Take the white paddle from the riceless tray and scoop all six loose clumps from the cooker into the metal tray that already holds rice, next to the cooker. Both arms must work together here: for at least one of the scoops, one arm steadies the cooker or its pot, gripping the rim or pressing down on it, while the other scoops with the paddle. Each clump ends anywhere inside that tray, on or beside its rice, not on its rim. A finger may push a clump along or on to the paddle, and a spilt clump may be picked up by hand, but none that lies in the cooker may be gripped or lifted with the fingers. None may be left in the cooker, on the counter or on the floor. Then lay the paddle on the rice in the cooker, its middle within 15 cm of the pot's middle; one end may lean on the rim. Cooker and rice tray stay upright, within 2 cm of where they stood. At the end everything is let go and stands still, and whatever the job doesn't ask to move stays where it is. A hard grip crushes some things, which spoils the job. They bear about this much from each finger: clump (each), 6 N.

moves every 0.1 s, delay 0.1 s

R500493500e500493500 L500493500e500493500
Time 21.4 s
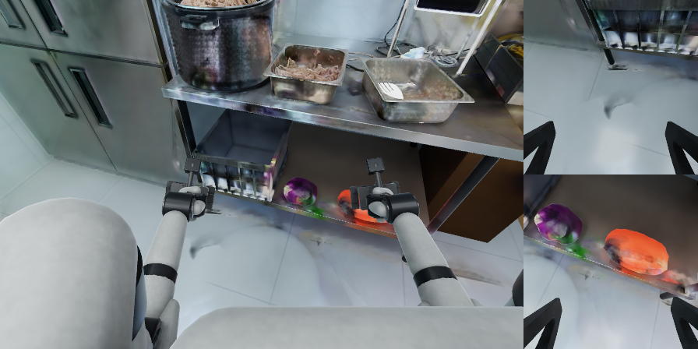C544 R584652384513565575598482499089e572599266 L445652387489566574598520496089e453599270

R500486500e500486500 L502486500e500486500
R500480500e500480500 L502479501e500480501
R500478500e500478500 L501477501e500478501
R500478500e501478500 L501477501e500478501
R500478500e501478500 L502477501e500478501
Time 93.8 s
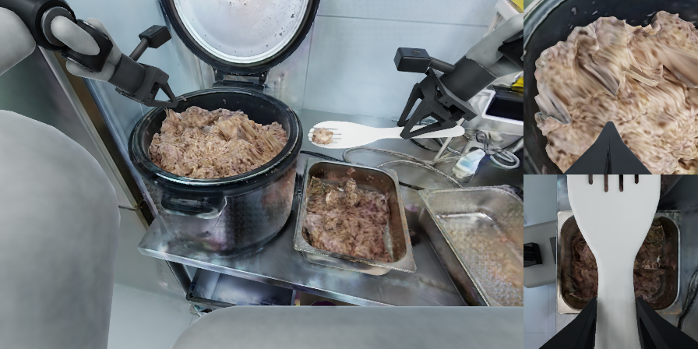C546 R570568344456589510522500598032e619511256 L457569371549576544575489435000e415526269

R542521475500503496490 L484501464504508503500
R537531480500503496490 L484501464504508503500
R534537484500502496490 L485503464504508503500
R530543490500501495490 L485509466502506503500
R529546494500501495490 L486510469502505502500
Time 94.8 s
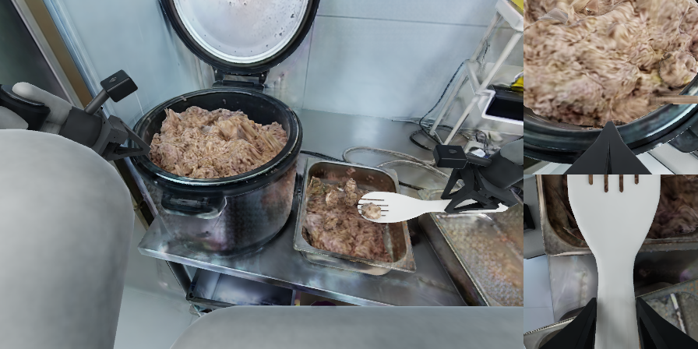C546 R599605329470595508526500597032e620511248 L449577343555573540561498421000e417499244

R498515504497500483490 L497503498
R485499506497499482490
R479491508496498483490
R480485509497498484490e500521520
R481483509497498484490e498521522
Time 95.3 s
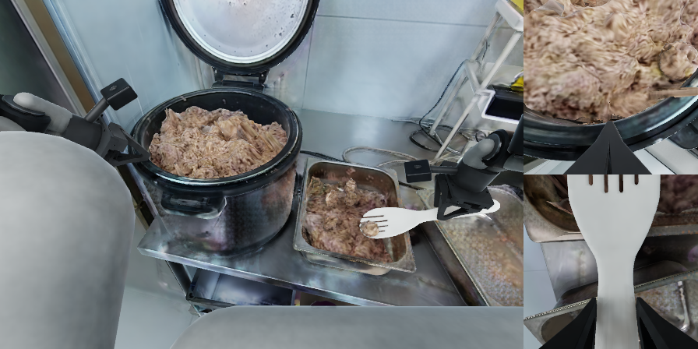C546 R597608329500600499527501596032e620518256 L448579342555573540561498421000e417499244

R481484507497498485490
R481485505496499486490
R486479511499498489490
R492478512501498490490
R502478508502500496490e492480504
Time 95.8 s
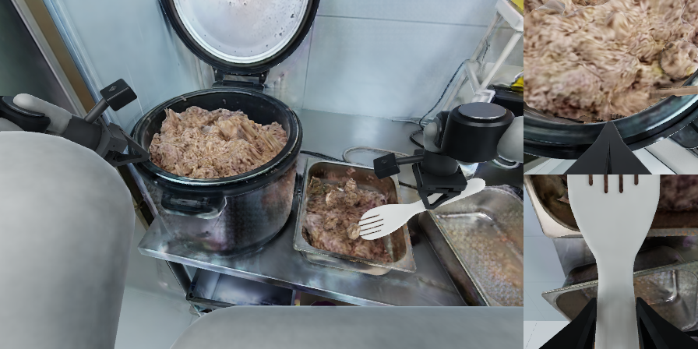C546 R590601331523597492525502597032e618523265 L448579342554573540561498421000e417499244

R505476505502500502490e498476492
R507459506505500508490
R508446506507500512490
R503441503507499515490
R502443502506500516490
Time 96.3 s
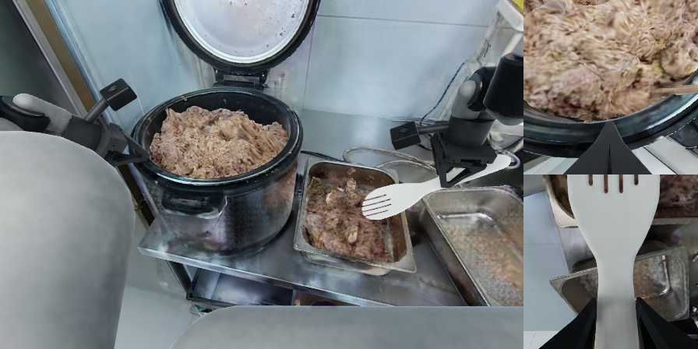C546 R590583331511599496525502597032e618512258 L448579342554573541561499421000e417499244

R495444506507498515490
R489445510508496514490
R478455517509493511490
R468464522510491508490
R455478526510487505490 Le498504498
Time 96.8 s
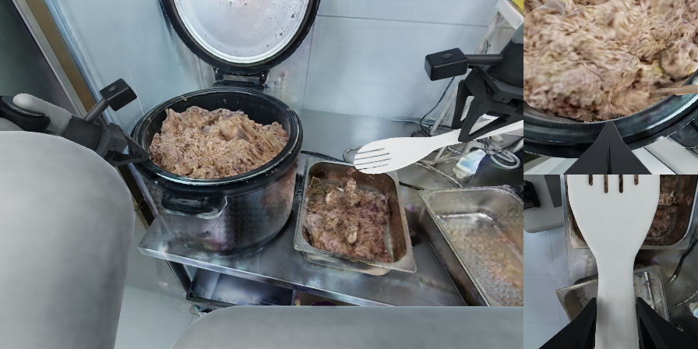C546 R583559334486599505519497598032e617503248 L448579342554573540561499421000e417499244

R448487528510485502490 Le498504498
R446493530510484500490 L501498503
R445494530510484500490e489511540 L499498502
R445494530510485500490e486510539 L499501499
R446493530511485500490 L499502499
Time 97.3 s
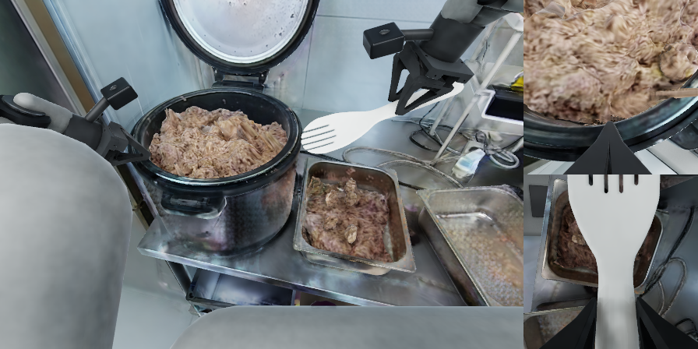C546 R558555346481597515494484599032e614508263 L448579342554573541561499420000e417500243

R446494528512483500490
R448495526511482501490
R452497523511483502490
R454500521511483502490
R457501518511482502490
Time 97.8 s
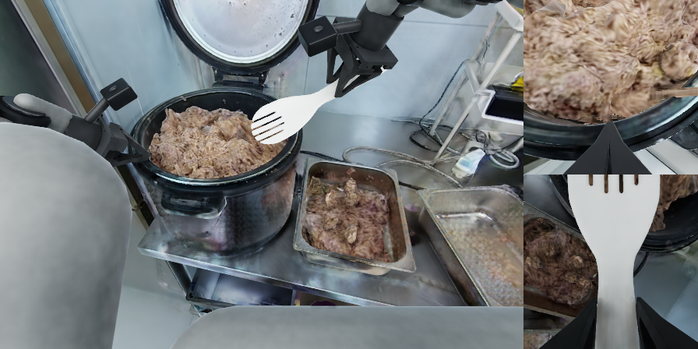C546 R534553358474593525467467588032e607514279 L448579342554573541561499421000e417500243

R459502517510483503490
R460502516510483503490
R460501516510483503490
R460503513510484503490
R460507511510486503490
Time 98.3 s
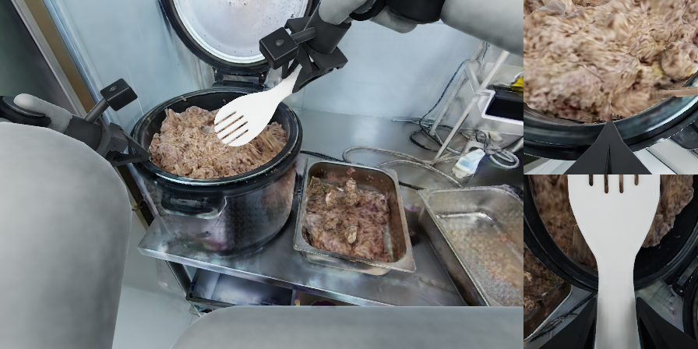C546 R515554365462587531445452568032e601522289 L448579342554573541561499421000e417500243

R468510506508491502490
R476515500505496501490
R485511500503498500490
R490505501
R494500502
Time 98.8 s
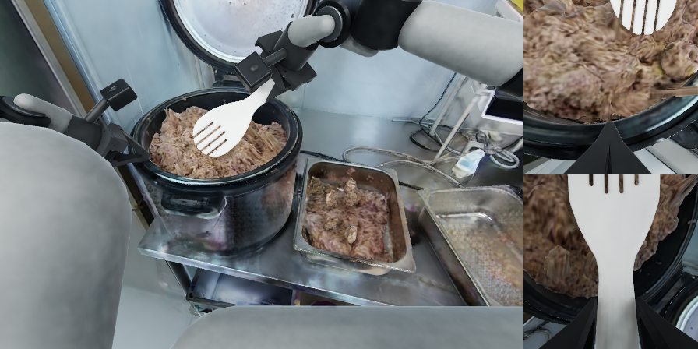C546 R503560366458584533438446557032e596527293 L448579342554573541561499421000e417500243

R497498502
R498498503
R498498503
R498498503
R498498503
R498499502
hold
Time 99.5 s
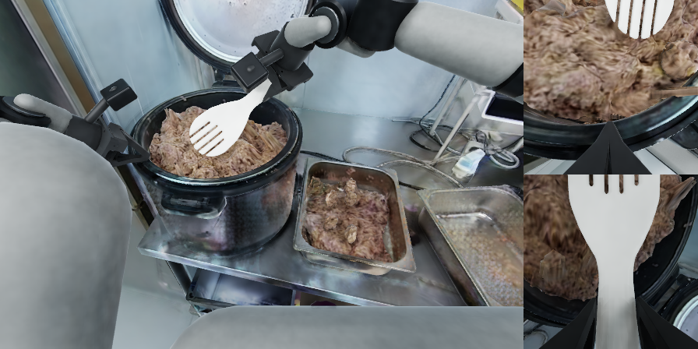C546 R502559366457584534438445556032e595527294 L448579342554573541561499421000e417500243

hold
hold
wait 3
R500504498503500501490 L500503499500501501500
R501508495505499502490 L500506499
R500509491 L500507499
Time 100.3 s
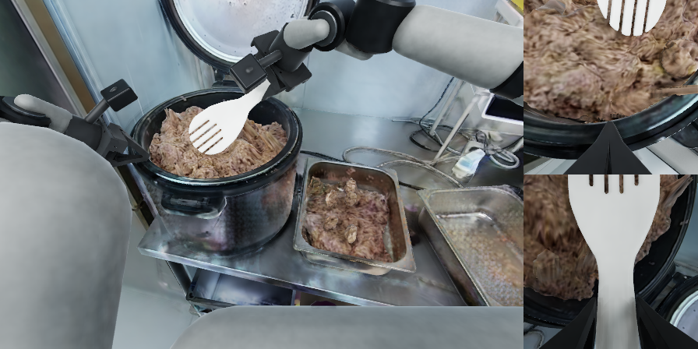C546 R501560367456582537439442554032e595527294 L448580342554574541560500420000e417500243

R502507493 L500508499
R500504492 L500505500
R500505489 L500503500
R500507488
R501508488
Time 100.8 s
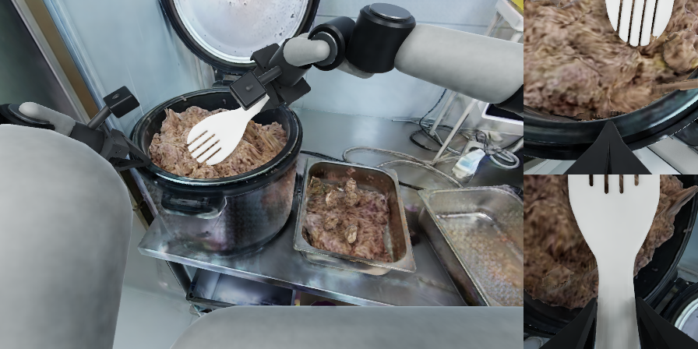C546 R501563363455581538439441553032e597529292 L448582341554574540560499420000e416501244

R501510491495500500490
R501511496491500500490
R502514501486500501490
R501516503483500501490
R500518499482499501490
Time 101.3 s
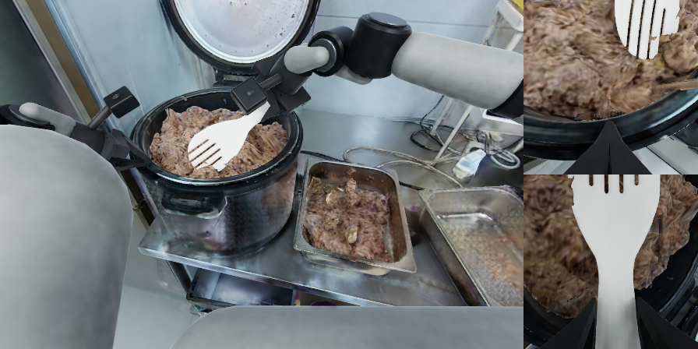C546 R501569362454584529441447561032e597531293 L448582341554574540560500420000e416501244

R499516495483498501490
R498515492485498501490
R498514491486499501490
R498513490487498501490
R498512490487498501490
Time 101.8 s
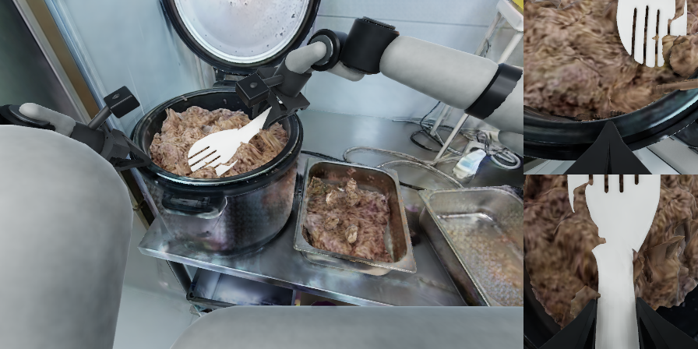C546 R502575362452587509442462572032e593535296 L448582341554574540560500420000e416501244

R498507493492498501490
R499502495496498500490
R499498498
R500497502
R501497505496499501490
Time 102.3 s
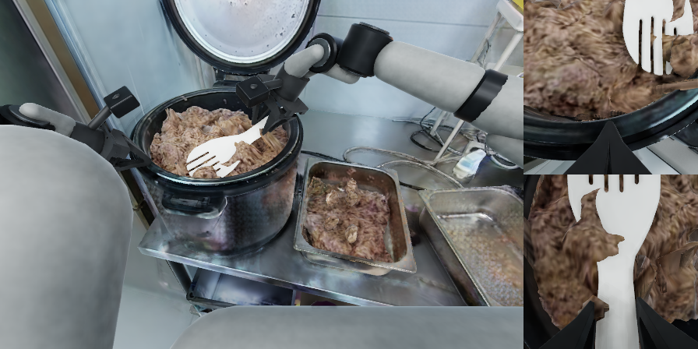C546 R501578361452588500442468575032e591537297 L448582341554574540560500420000e416501244

R501497508494499501490
R503499507489502502490
R504501504486505503490
R505495498488508505490
R506489496492509504490
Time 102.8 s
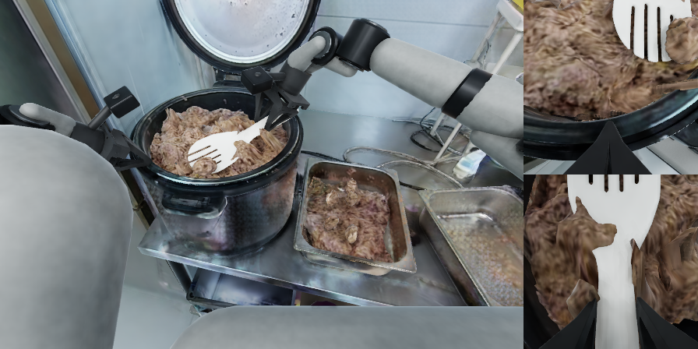C546 R503578365449585490446477581032e587538299 L448582341554574540560500420000e416501244

R506486494495508503490
R504490498498505502490
R503490499499503502490
R503489498499504502490
R504488498499505502490e508490495
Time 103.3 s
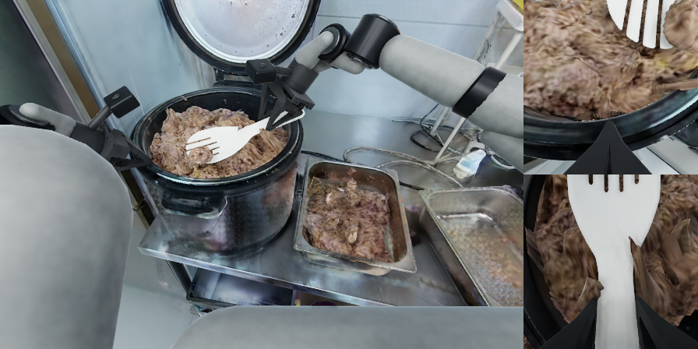C546 R504576363445583489456482588032e590538298 L448582341554574540560500420000e416501244

R504488498499506502490
R504488498499506502490
R502492496499503501490
R501495498
R501496498
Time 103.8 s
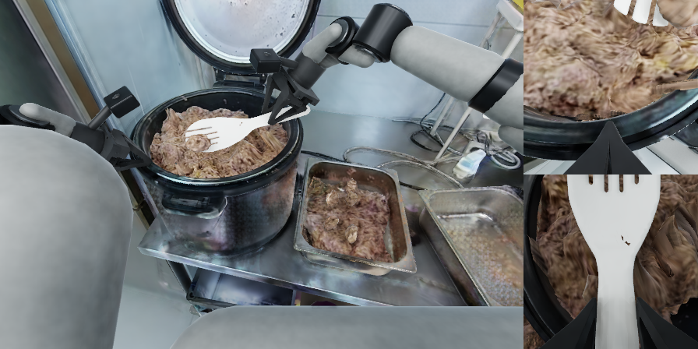C546 R506572363442581493465483592032e593535296 L448582341554574540560500420000e416501244

R500496498
R500496498
R500496498
R500497498
R500498499
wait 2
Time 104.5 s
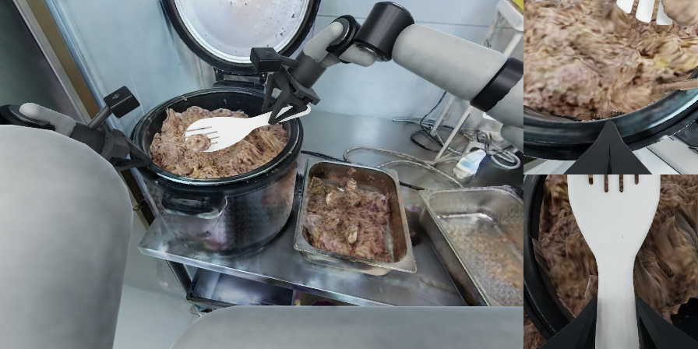C546 R506571363442581493464482592032e594535296 L448582341554574540560500420000e416501244

R507499498499501500490
R513499496498503500490
R530499491497507499490
R543499488496510498490
R551500488495511498490 L499497498
R552501489495512498490 L499492496
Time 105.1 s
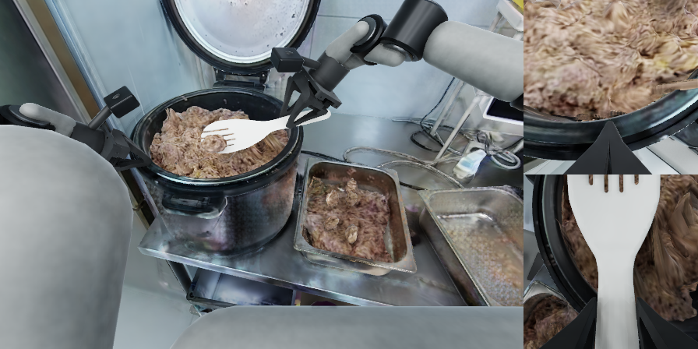C546 R518570357442581494472488595032e602531289 L448582341554574540560500420000e417501243

R550501487495511498490 L498481490
R550500487495511498490 L498470486500500501500
R551499490496511498490 L500462486501499502500
R552500491496512498490 L501462487500497502500
R553500495498512498490 L500469489498495502500
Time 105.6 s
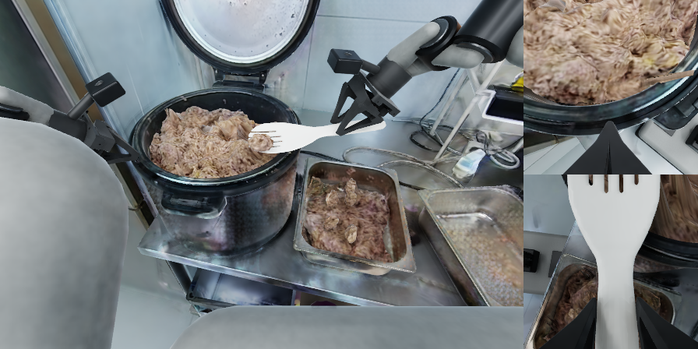C546 R542570351443582497490497599032e614524274 L445573336551575542563500422000e420494237

R554500499498511498490 L501472492498493502500
R555500503499511498490 L503482496500496501500
R556500506500511498490 L503487501e500502492
R559503507500511497490 L503493501e497505496
R557504506499511497490 L504492503
